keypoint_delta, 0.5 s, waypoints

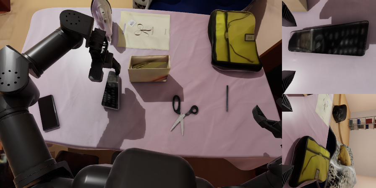R 483 635 169, -27 28 92, 96 1 28, 94. L -162 774 345, -1 100 -7, -99 0 12, 83. Camera 852, 0 96 29, 100 0 0

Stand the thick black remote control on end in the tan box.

L521548513507500501494499502
